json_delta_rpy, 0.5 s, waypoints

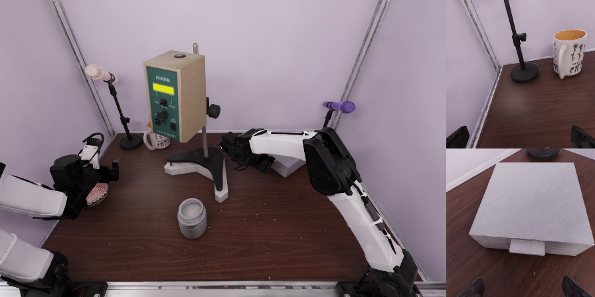R 449 -167 85, 60 -55 -58, -70 -72 -4, 72. L 379 423 142, 97 11 -22, 6 -98 -21, 94. Camera -166 -3 641, 77 0 -63, 0 -100 0

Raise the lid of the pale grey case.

{"right": {"position": {"x": 20.4, "y": -24.5, "z": -24.7}, "rotation": {"roll": -1.0, "pitch": 0.5, "yaw": -2.4}, "grip": 0.71}, "left": {"position": {"x": 0.0, "y": 0.0, "z": 0.1}}}
